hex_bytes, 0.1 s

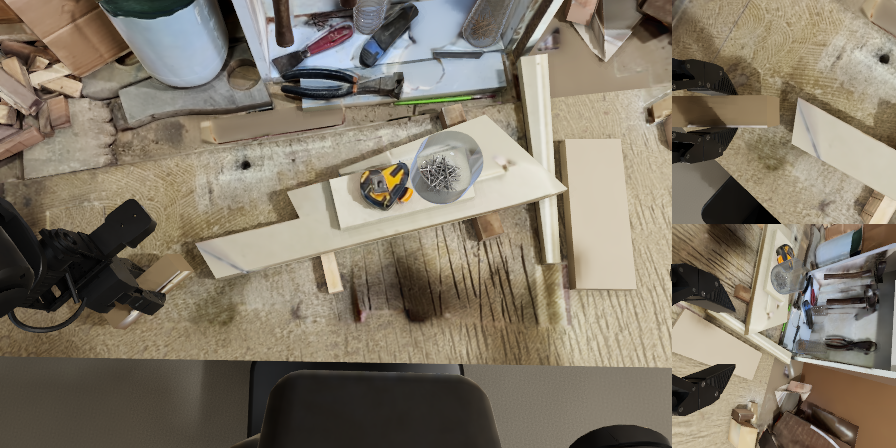R 448 611 111, -32 60 73, 90 -4 43, 72. L -340 767 87, 2 100 1, 66 -1 -75, 40. Camera 854, -4 97 25, 100 4 0

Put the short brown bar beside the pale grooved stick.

7E67D582B8437BF7B46C98198448027F880179EFFF
